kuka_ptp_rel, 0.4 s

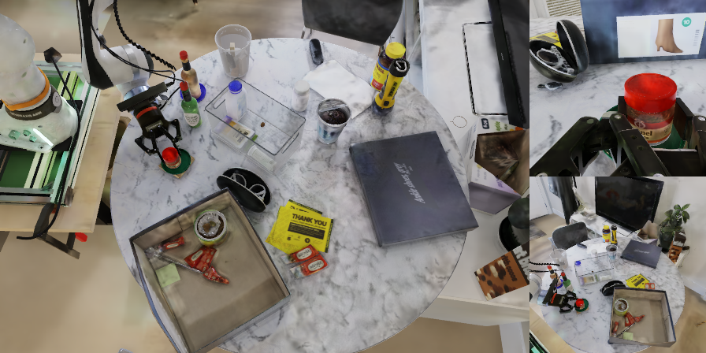R joints 62 51 -21 -148 -81 121 20, 321 -68 49, 51 -83 -22, -86 -50 -8, 46. Camera 602 -595 974, -1 45 -89, 100 2 0

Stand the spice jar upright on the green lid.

PTP_REL {A1 0.00, A2 0.03, A3 -0.02, A4 0.08, A5 0.08, A6 0.03, A7 -0.14}
GRIP(68.3)
